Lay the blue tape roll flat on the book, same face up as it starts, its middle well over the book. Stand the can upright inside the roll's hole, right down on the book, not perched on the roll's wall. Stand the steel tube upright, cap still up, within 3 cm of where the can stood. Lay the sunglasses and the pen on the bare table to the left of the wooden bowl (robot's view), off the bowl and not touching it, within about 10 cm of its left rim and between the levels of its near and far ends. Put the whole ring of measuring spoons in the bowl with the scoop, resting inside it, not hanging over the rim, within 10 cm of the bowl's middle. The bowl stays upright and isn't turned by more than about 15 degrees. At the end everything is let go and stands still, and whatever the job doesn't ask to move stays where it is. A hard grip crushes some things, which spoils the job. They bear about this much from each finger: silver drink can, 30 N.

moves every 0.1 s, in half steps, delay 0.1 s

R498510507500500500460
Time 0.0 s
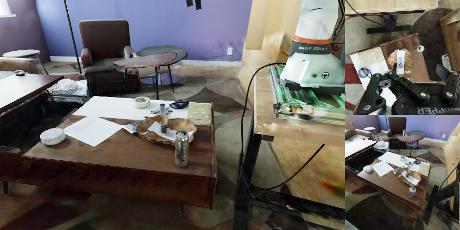C529 R522509469515596479456487411088e618402447

R496522514500500500460
R491546529503498500460
R487568546504498502460
R483600568507496502460
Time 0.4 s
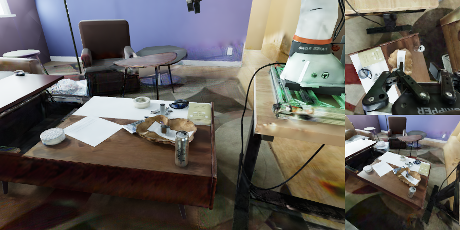C529 R522510470516596478455487412063e617402447

R481622584510494502469
R477638595510492502479
R475646599513490502490
R474648600513490502500
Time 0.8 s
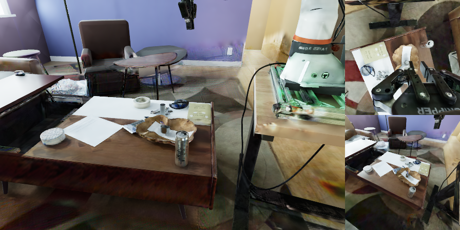C529 R519528480514597483456491411022e605404452

R472648602515488502500
R470646602515488502500
R467646604517488504500
R464646607517488504500
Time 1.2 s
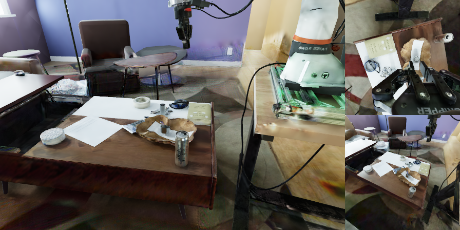C529 R516547492514598489459496409022e592409458

R464648607517488504500
R464648607517488504500
R464650607517488504500
R462650608517488504500
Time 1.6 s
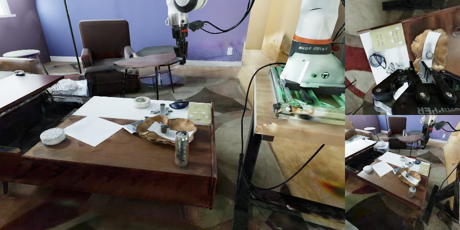C529 R512571507512599499463503407022e575422466

R462652608517488504500
R462652608515488505500
R459654608515488505500
R461656610515490505500
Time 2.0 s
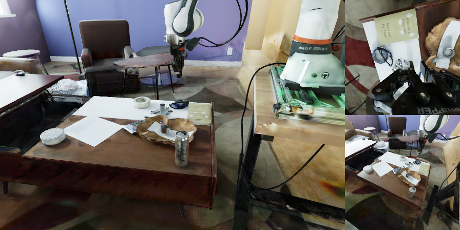C529 R509592520510599507466510406022e562438473

R461656610514490504500
R461656607514490504500
R460654605512490505500
R462640595511490504500
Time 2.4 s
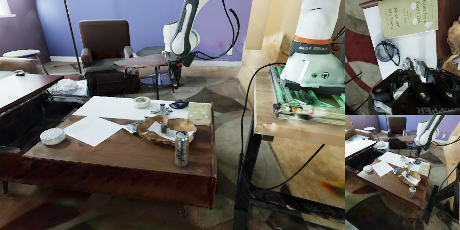C529 R506613533508599513468515406022e555458480

R463626588510492505500
R469598570507492505500
R472576556505494503500
R479548540503494503500
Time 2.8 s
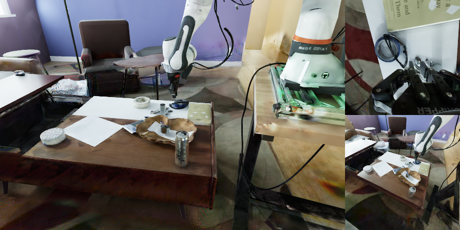C529 R503630543507598517469518407022e553477484

R484526527501494501500
R489512518
R492504512
R495502510
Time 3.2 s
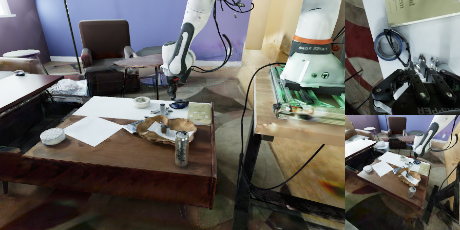C529 R501634546505598518470519407022e553483486

R499502508
R502504506
R503504503
hold
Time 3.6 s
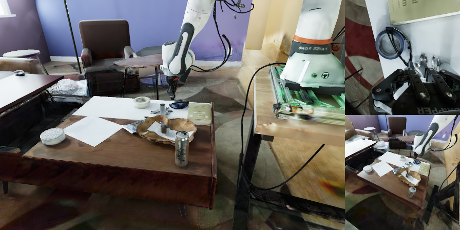C529 R501634548505598519471519406022e553484486

R499502496
R498500494
R499500496
hold
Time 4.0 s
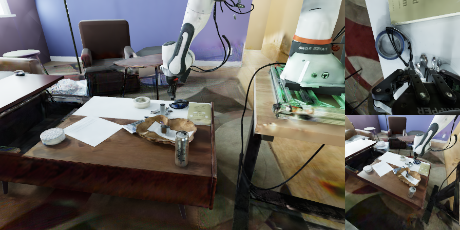C529 R501635548506598518472519406022e554485487

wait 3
R504516504501502504500
R506534510504504507500
R506550516505506512500
R502562520506506516500
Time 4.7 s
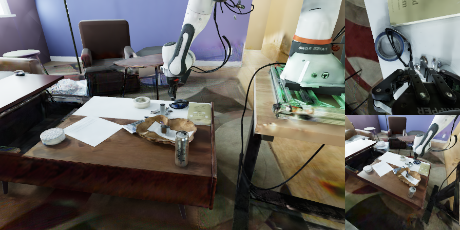C529 R502637548506598518471519406022e554486487

R495550515506506516500
R491548514505506514500
R485542513505506512500
R482538513505506512500
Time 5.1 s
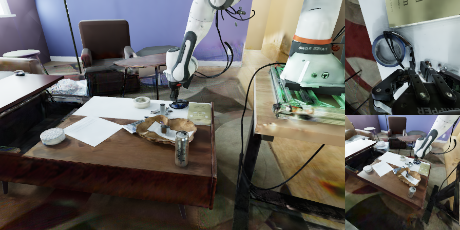C529 R504644549502598519470518406022e556492489

R484528512505506512500
R485526510504506510500
R487524509505506509500
R487524509504506507500
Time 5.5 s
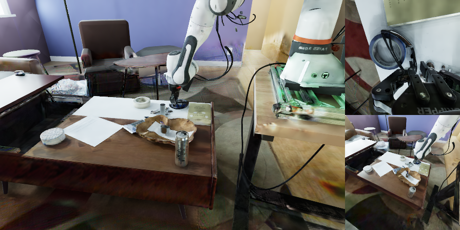C529 R503648550501598519469518407022e557497489

R485524508504506507500
R488524508504506507500
R490524506502506506500
R490518506502506506500
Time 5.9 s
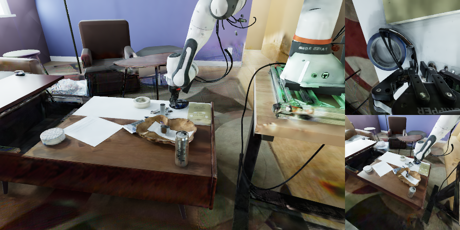C529 R503651551500598520469519407022e558501489

R491514505502506506500
R491508502501506504500
R493504501501506504500
R492504499501506504500
